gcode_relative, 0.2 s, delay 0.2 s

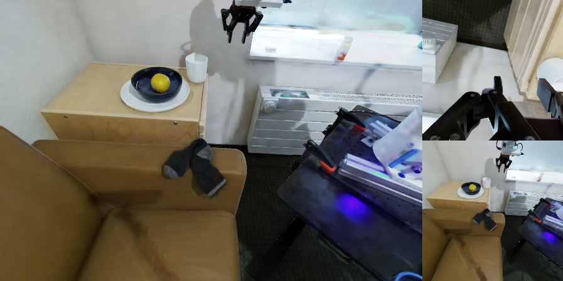R 597 24 160, 15 -7 -99, 58 81 3, 42. Camera 120 630 427, 47 -51 -72, -69 -72 6

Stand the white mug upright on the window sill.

G91 G1 X15.9 Y13.2 Z-7.3 A-0.6 B-1.3 C-2.3 S42.2
